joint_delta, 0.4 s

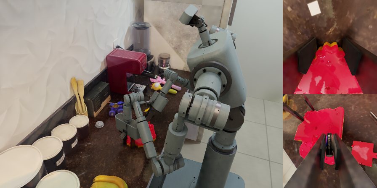R joints 133 -93 -122 -111 21 86 8, 319 50 73, 34 57 -75, 58 -75 -30, 13. L joints -125 -95 135 -119 -2 127 -119, 360 217 16, 0 0 -100, 96 -29 0, 48. Camera -27 995 948, 31 -77 -56, -93 -37 0

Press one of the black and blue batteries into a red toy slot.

R634428328527397655690487 L500500500500500500500455
